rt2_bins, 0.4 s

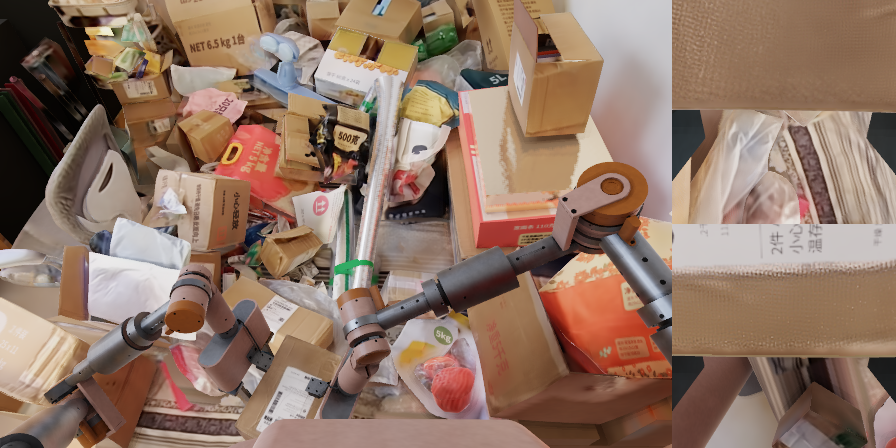R 255 62 264, 3 24 -97, 92 -39 -7, 78. L 318 201 264, -17 -22 -96, -92 38 8, 78. Camera 8 24 1074, 67 3 -74, 1 -100 -2

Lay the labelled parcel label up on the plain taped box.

0 129 129 128 128 128 128 0 128 129 126 128 128 128 0
